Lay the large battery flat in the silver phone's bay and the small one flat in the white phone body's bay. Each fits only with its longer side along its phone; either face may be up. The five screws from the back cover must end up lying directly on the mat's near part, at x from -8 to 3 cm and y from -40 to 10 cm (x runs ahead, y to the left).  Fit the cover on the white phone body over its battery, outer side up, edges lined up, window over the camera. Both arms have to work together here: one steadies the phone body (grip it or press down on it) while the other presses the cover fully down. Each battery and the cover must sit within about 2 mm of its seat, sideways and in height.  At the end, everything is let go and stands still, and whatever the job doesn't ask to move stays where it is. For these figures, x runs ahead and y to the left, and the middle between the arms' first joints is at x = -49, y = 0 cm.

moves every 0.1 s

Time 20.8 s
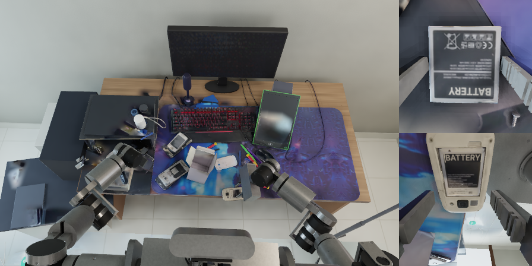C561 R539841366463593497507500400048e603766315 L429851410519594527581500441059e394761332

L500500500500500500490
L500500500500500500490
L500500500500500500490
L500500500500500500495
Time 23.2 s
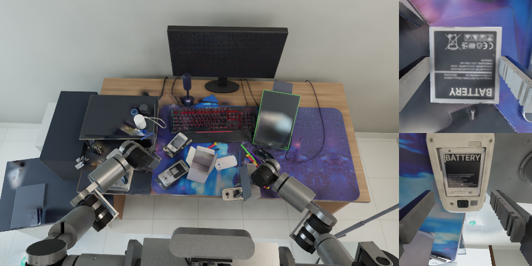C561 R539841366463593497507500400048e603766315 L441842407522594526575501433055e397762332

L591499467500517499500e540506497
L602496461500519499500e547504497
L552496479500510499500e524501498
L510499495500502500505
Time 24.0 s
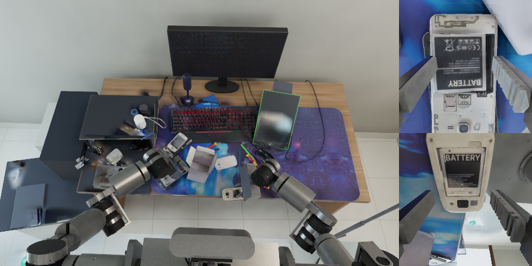C561 R539841366463593497507500400048e603766315 L469841395527594521561500421045e408763330

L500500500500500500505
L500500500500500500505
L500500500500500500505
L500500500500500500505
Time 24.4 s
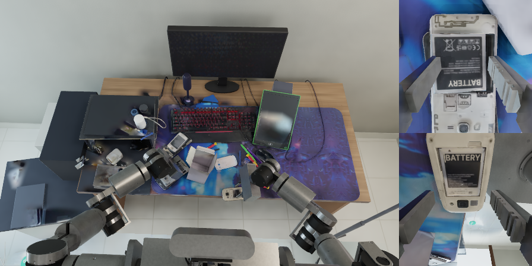C561 R539841366463593497507500400048e603766315 L469841395527594521561500421039e408763330

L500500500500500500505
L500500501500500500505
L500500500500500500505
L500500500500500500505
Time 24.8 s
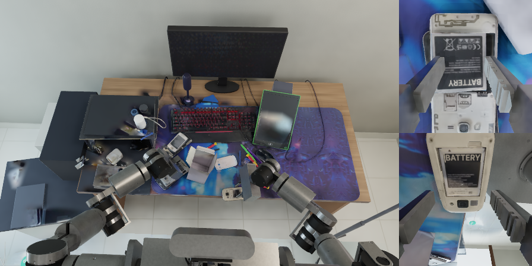C561 R539841366463593497507500400048e603766315 L469841395527594521561500421032e408763330

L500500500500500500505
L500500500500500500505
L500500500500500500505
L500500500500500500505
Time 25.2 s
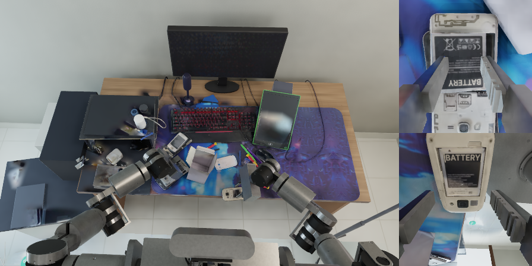C561 R539841366463593497507500400048e603766315 L469841395527594521561500421026e408763330

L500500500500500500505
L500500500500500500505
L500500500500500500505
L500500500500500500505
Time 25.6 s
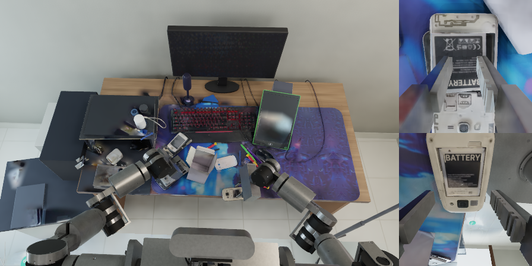C561 R539841366463593497507500400048e603766315 L469841395527594521561500421019e408763330

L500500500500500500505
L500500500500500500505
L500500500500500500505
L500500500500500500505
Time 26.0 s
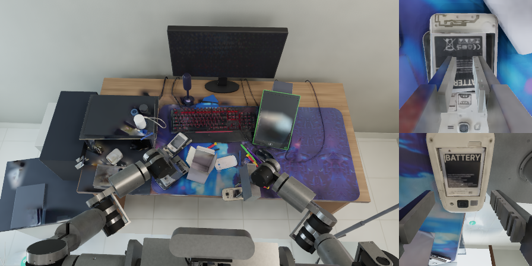C561 R539841366463593497507500400048e603766315 L469841395527594521561500421013e408763330

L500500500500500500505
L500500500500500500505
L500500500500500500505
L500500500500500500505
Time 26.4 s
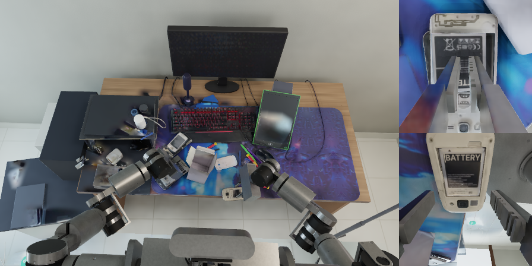C561 R539841366463593497507500400048e603766315 L469841395527594521561500421007e408763330

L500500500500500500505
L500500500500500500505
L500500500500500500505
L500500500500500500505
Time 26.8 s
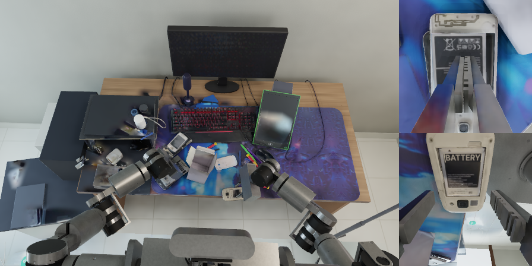C561 R539841366463593497507500400048e603766315 L469841395527594521561500421001e408763330

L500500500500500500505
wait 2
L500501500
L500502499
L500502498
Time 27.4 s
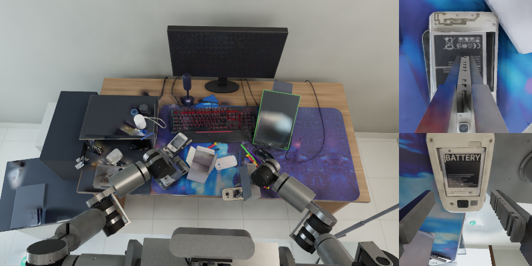C561 R539841366463593497507500400048e603766315 L469842395527594521561500421000e408763330

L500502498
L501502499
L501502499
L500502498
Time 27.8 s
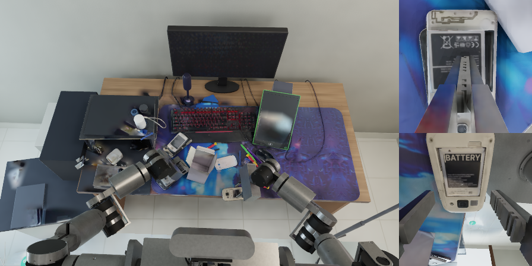C561 R539841366463593497507500400048e603766315 L469842394527594521561500421000e408764330

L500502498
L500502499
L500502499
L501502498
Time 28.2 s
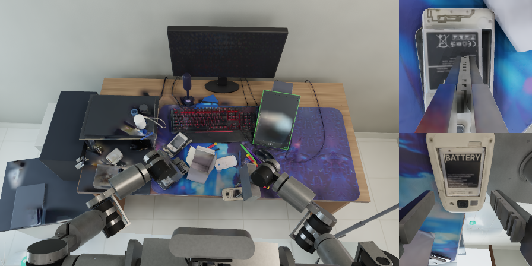C561 R539841366463593497507500400048e603766315 L469843394527594521561500421000e408764329

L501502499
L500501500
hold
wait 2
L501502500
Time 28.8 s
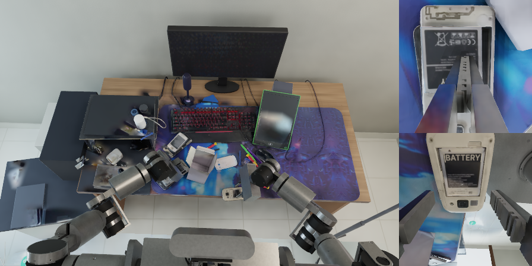C561 R539841366463593497507500400048e603766315 L469844393527594521561500421000e409764329

L502504501
L503504502
L503503502
L502502502
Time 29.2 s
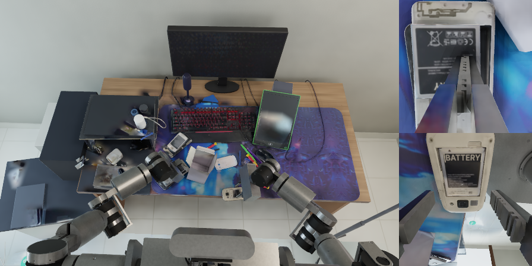C561 R539841366463593497507500400048e603766315 L470846393527594520561500421000e410764329

L501501502
L501502501
L500502500
L500502500
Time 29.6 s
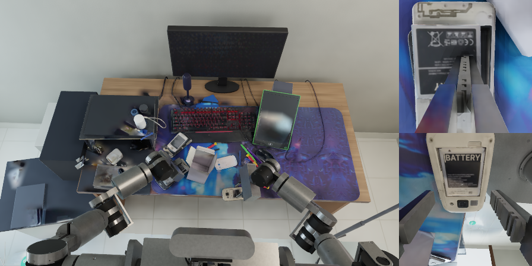C561 R539841366463593497507500400048e603766315 L470846394527594521561500421000e411763330

L500502500
L500501499
L501500498
hold
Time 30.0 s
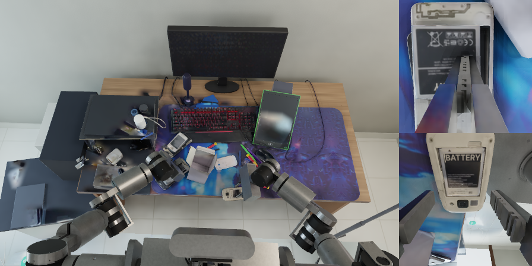C561 R539841366463593497507500400048e603766315 L471846394527594521561500421000e411764329

L501501499
L501501498
L501500498
L501501498
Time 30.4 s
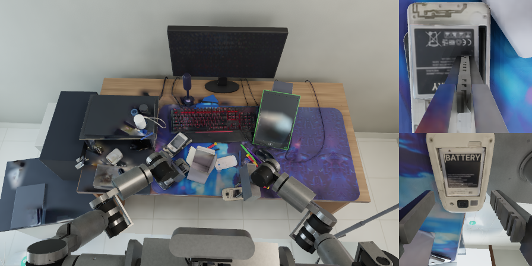C561 R539841366463593497507500400048e603766315 L471846394527594521561500421000e411764329

hold
L501500498
L501500497
L501501497
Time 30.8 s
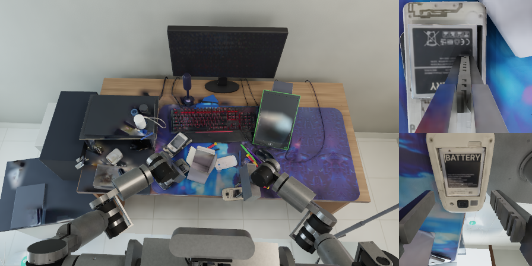C561 R539841366463593497507500400048e603766315 L472846393527594521561500421000e411764329

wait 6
L500501500
L501501499
hold
L500501499
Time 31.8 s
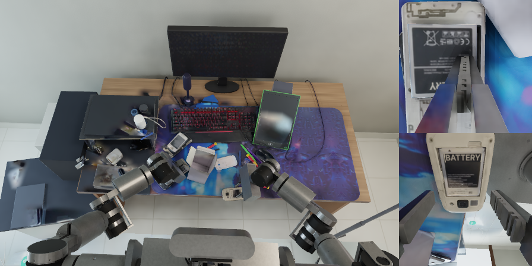C561 R539841366463593497507500400048e603766315 L472846393527594522561501421000e411765328

L500501498
L501500498
L501500498
hold
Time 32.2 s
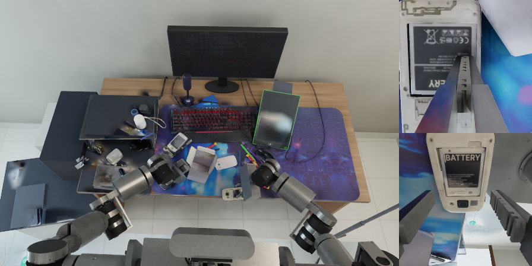C561 R539841366463593497507500400048e603766315 L473846392527594521561500421000e411765328

hold
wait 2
L500501501
hold
L499501500
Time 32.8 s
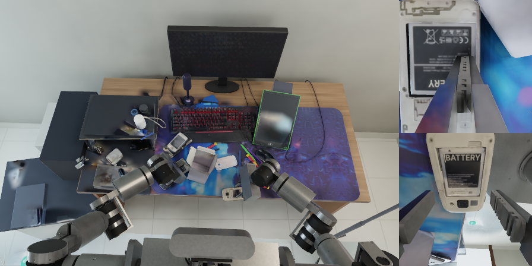C561 R539841366463593497507500400048e603766315 L473847392527594521561500421000e411765328

L498500500
L498500500
hold
hold
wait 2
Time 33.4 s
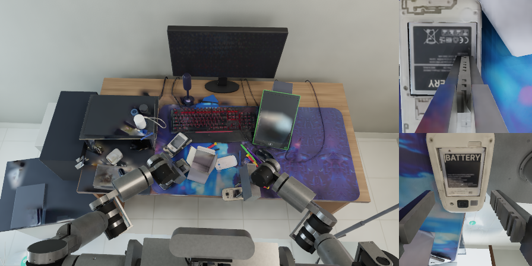C561 R539841366463593497507500400048e603766315 L473846392527594521561500421000e411765328

L498495498500500500540
L497489498500500500540
L497491499500500500540
L498492496502500499538
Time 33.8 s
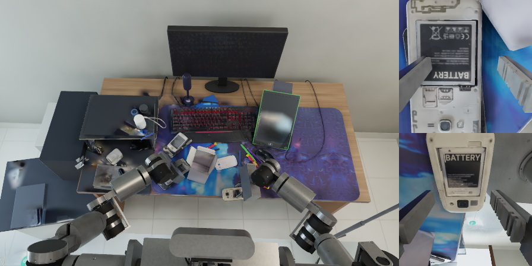C561 R539841366463593497507500400048e603766315 L471843391528594522561500421064e408766327

L498490493504499497524
L497491491504499496500
L496491491504499496500
L497491491504499496500
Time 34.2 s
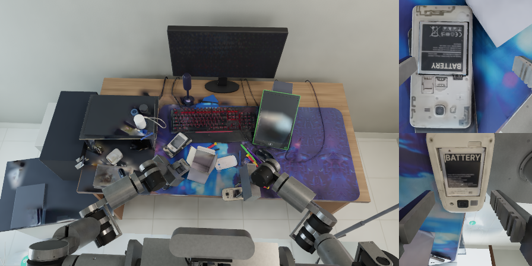C561 R539841366463593497507500400048e603766315 L470839388532591527563501422079e401771323

L498493490503499496500e492516480
L500495489503499496500e496516478
L501496488503499497500
L500497489503499498500
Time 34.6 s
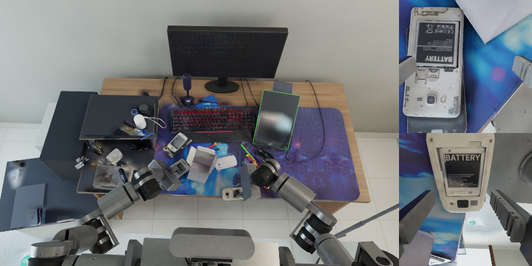C561 R539841366463593497507500400048e603766315 L470836383537587532564501423079e397778314

L500497491503500497500
L501497492503500497500
L501497493
L500499495
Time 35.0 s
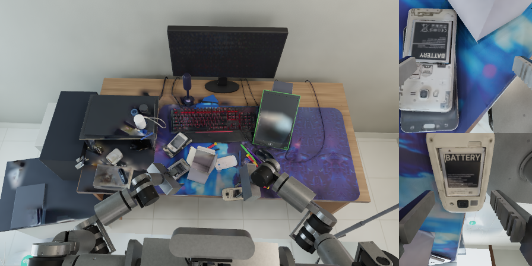C561 R539841366463593497507500400047e603766315 L470835380540585535564502423079e395781310

L501499496501500498500e503507488
L502499495502499498500e504509485
L502500494502499498500
L501500495
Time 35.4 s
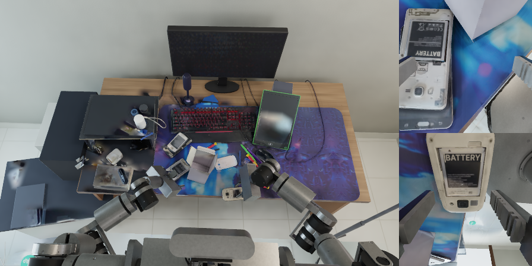C561 R539841366463593497507500400047e603766315 L471835378542583537565502424079e395783305

L501500496501500499500
L502499496502500498500
L501499496
L501500497501499499500
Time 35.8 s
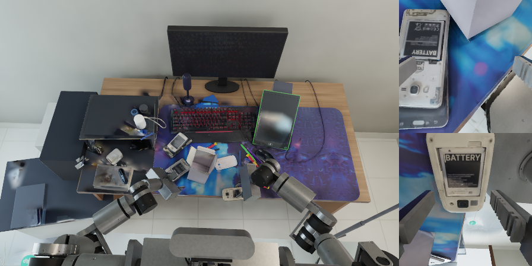C561 R539841366463593497507500400047e603766315 L471834377543581539565502424079e394784303

L501499498e504504492
L501499497501500499500
L501500497
L501500498
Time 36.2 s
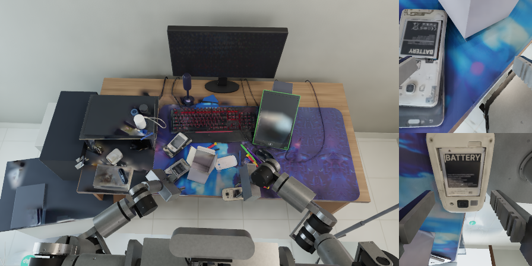C561 R539841366463593497507500400047e603766315 L471834376544581540565502424079e395785300

L501499498501500499500
L501499498
L500500498
L501500498501500499500
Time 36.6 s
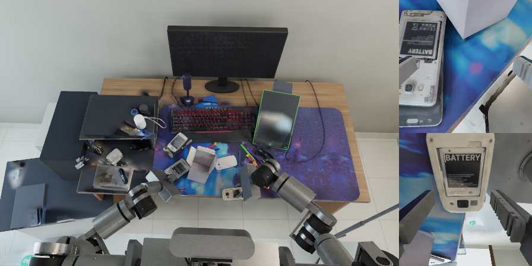C561 R539841366463593497507500400047e603766315 L472834375545580541566502424079e394786299

L501500498
L501499498501500499500
L501499498
L500500498
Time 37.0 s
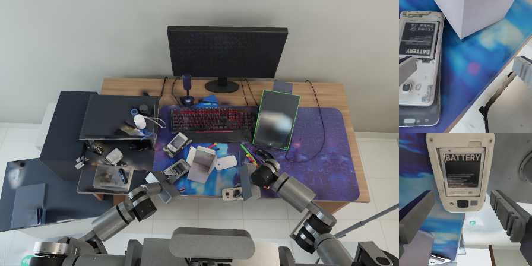C561 R539841366463593497507500400047e603766315 L472834374546579542565502424079e394786297

Le503502494
Le504502495
hold
hold
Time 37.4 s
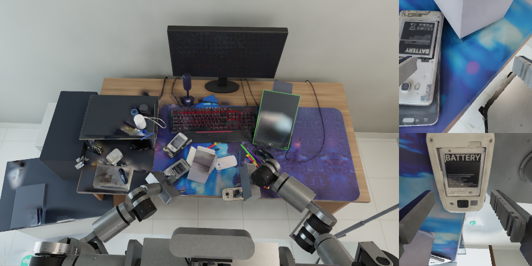C561 R539841366463593497507500400047e603766315 L472834374546579542566502424079e395787296

hold
L504500498501501499500e502501496
L512501494501503497500e502502496
L523501488500507495500e503501497
L534500483500511492500e504501497
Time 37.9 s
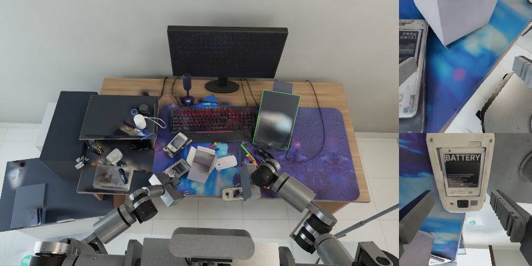C561 R539841366463593497507500400047e603766315 L479834370553575539559499420079e395787295

L543498478501513489500e504502496
L548494474502514487500e505502495
L551490472503514484500e506502494
L552485471504513482500e506502493
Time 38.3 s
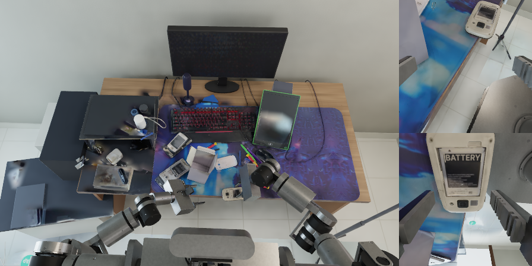C561 R539841366463593497507500400047e603766315 L499831358575561527540492409079e397788293

L550481472505510481500e507503493
L546477476506507480500e507503492
L540475482506503480500e508502492
L533475489506499481500e508502492
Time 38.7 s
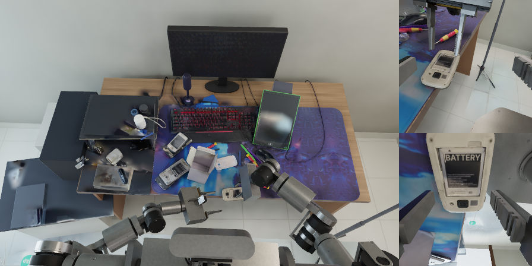C561 R539841366463593497507500400047e603766315 L517821348591534524528491405079e400789289

L525478496506495483500e508502492
L516483503505491485500e508502492
L508490508505487489500e508502491
L501498512503485492500e508502491
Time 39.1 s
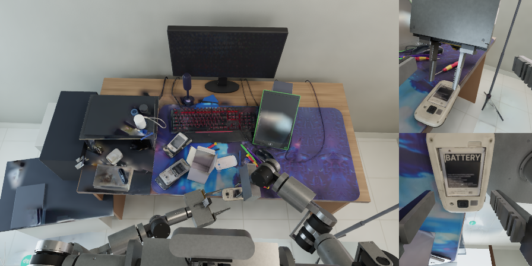C561 R539841366463593497507500400047e603766315 L523816350591513539540491409079e403790286

L495506513503484497500e507501493
L490514513502483501500e507501493
L485521513498482502500e506501494
L483526510498484505500e506501494
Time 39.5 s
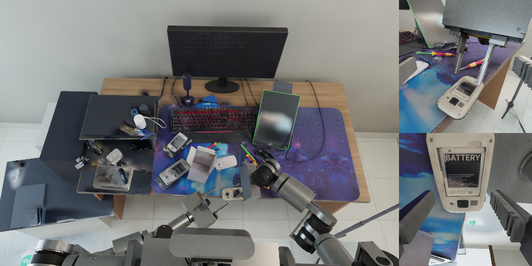C561 R539841366463593497507500400047e603766315 L519822355579514560561495421079e406790283

L483525507498486506500e506501494
L484524503497489507500e504500495
L486522501497491507500e503500496
L489517500498494505500e503500497
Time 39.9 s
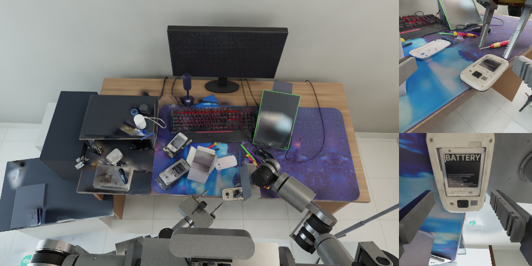C561 R539841366463593497507500400047e603766315 L512832357567523571573499431079e407791281

L494509500499497503500e502500498
L498503500e501500499
hold
hold
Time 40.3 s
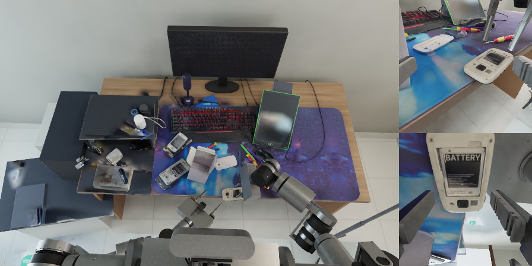C561 R539841366463593497507500400047e603766316 L511833357566524572574500432079e408791281

hold
hold
R500499505505493498531
R499498510509487495531
R498497512510486494512
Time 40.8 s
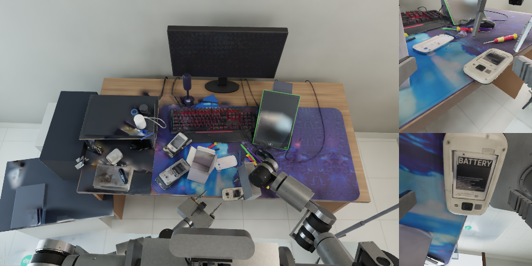C561 R539841368468595501519507402079e602764317 L512833357566524572574500432079e408791281

R497497512511486494500
R498498512511486494500
R498499512510486494500
R497499513510486494500
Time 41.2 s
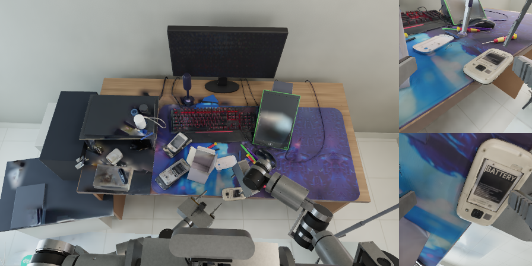C561 R539840374476597509540519410079e599762318 L512833357566524572574500432079e408791281

R496499513511485494500e496491506
R496499513511485494500e497492506
R496499513510486494500
R496500513510486494500
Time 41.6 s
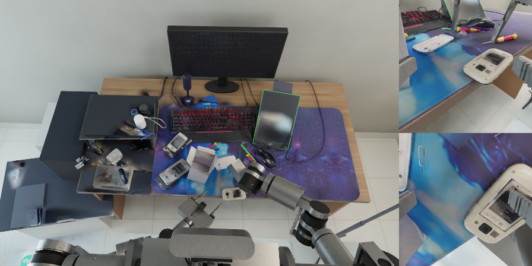C561 R537840379482596520561527425079e596760320 L512833357566524572574500432079e408791281

R495500513510486494500
R496501513511486494500
R495500514511485494500
R495501513510485494500
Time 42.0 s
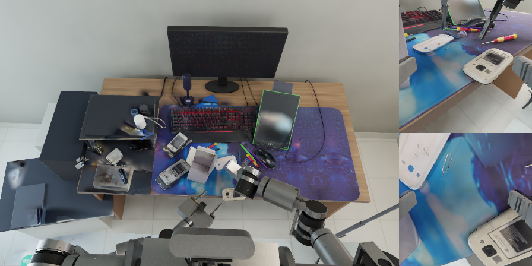C561 R535840385486594531578530445079e594759320 L512833357566524572574500432079e408791281

R495501513510486495500
R495502513511486494500
R495502513511486494500
R495502512510486494500e499497502
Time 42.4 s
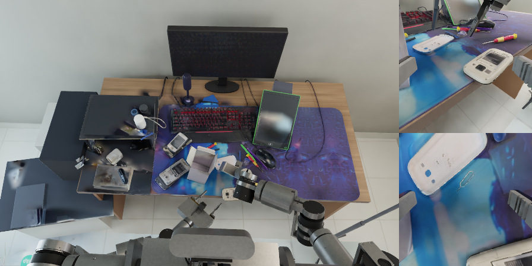C561 R533840390486590541589530465079e592759320 L512833357566524572574500432079e408791281

R495502512510486494500e499497502
R498500508506492497500
R498501507506492497500
R497502510508489495500
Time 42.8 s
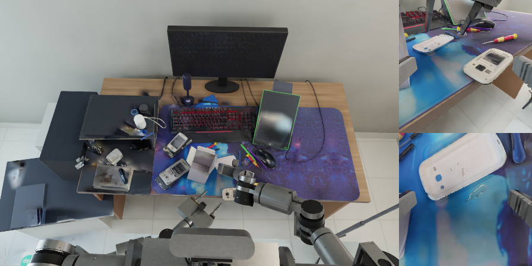C561 R531841394484586549595526484079e592758320 L512833357566524572574500432079e408791281

R497502507506492496500
R497502506506492497500
R497502507507490496500
R496502507506491496500
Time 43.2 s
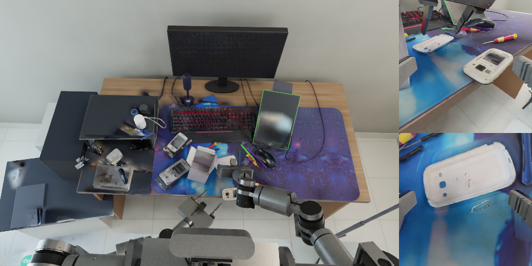C561 R530841397483582555598521500079e591759319 L512833357566524572574500432079e408791281

R497502506506492497500
R498502505506492497500
R497502505505492497500
R498502505505493497500
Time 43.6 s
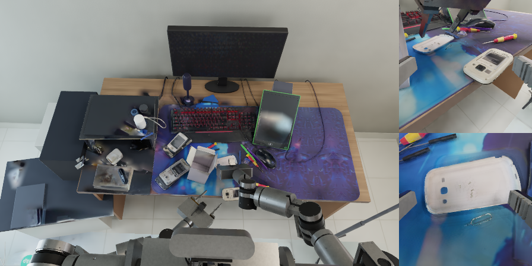C561 R529842400480578560598515514079e591760319 L512833357566524572574500432079e408791281

R499501503503496498500
R499501502502497498500
R499501503503496498500
R499501504504495498500
